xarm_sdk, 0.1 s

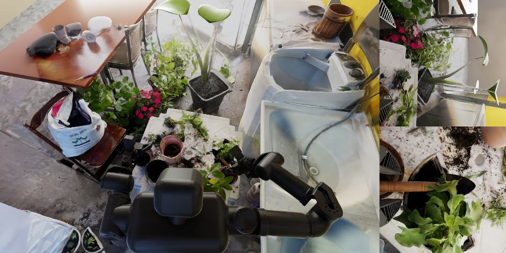R 349 -277 123, 38 30 -87, 63 -77 1, 36. L 476 221 258, 94 -16 -29, -17 -99 0, 94. Camera -151 -20 1257, 57 -2 -82, 1 -100 3
right.set_servo_cartesian([349.0, -277.5, 122.8, 179.4, -29.2, 39.6])
right.set_gripper_position(322)
left.set_servo_cartesian([475.6, 221.0, 258.2, 179.2, -73.1, -8.8])
left.set_gripper_position(850)

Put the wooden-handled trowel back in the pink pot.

right.set_servo_cartesian([348.8, -277.3, 121.8, 179.4, -29.2, 39.6])
right.set_gripper_position(343)
